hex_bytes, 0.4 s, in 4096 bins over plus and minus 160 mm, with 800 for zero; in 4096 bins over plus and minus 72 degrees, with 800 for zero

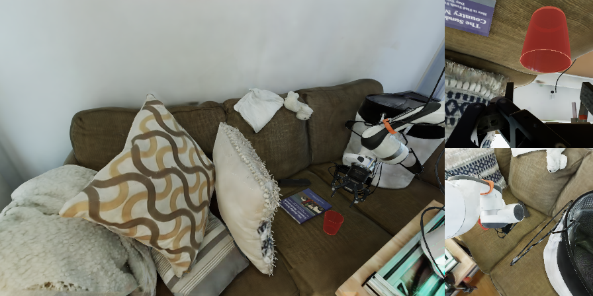R 554 690 644, -54 64 -54, 72 2 -69, 75. Camera 998, 3 56 83, 100 -6 0

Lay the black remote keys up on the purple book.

9924684AF91B901975308
